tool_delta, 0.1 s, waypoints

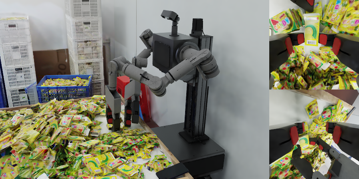R -24 828 1619, -3 76 -65, 41 -58 -71, 106. L -141 856 1601, -3 99 16, 34 16 -93, 26. Camera 883, 0 34 94, 100 0 0

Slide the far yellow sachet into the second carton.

R490514501502502509500 L500499500501500500490
